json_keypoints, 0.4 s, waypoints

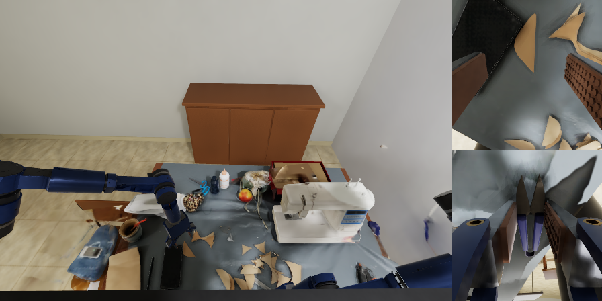R 137 -145 22, -8 36 -93, -97 -24 0, 23. L 359 186 115, -1 0 -100, 65 -76 0, 62. Base. Camera 21 2 952, 73 0 -69, 0 -100 -1
{"right": {"points": [147.1, -187.4, 133.3, 158.0, -139.5, 21.7, 116.5, -149.6, 21.5]}, "left": {"points": [359.7, 186.4, 235.3, 385.5, 155.0, 115.1, 332.6, 217.6, 115.4]}, "base": [0.0, 0.0, 0.000]}

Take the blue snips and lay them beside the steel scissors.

{"right": {"points": [147.2, -187.3, 130.0, 152.9, -140.7, 18.5, 121.8, -148.2, 18.3]}, "left": {"points": [359.7, 186.6, 235.4, 385.7, 155.0, 115.2, 332.1, 218.2, 115.5]}, "base": [0.0, 0.0, -0.001]}
